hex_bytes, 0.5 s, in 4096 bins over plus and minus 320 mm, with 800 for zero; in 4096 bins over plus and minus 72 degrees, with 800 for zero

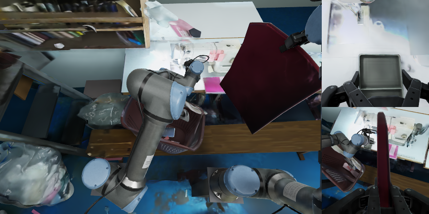R 423 402 452, -18 92 34, 94 6 33, 16. L 188 972 753, -2 91 41, 100 0 4, 81. Camera 978, 0 87 49, 100 0 0

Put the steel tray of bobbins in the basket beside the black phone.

800800800800800800FEB8227FA7618027FB800893
